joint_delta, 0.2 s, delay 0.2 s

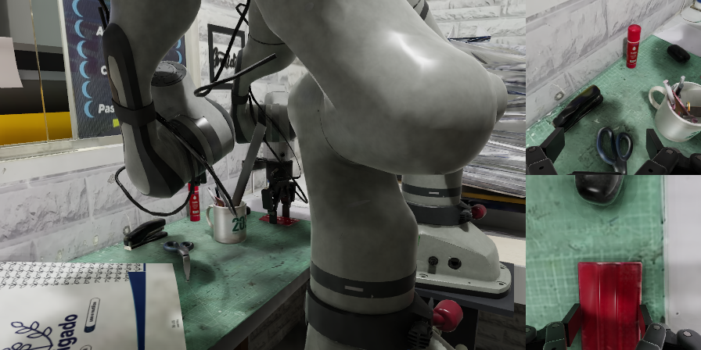R joints 54 39 -63 -142 65 140 -59, 415 -355 17, -1 0 -100, -8 -100 0, 62. L joints 49 29 -66 -153 4 202 37, 510 -26 154, 48 -53 -70, -75 -67 0, 87. Camera -121 631 372, 50 -84 -20, -86 -51 0

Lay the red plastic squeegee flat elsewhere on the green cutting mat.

R489508514505513505493466 L500500500500500500500501
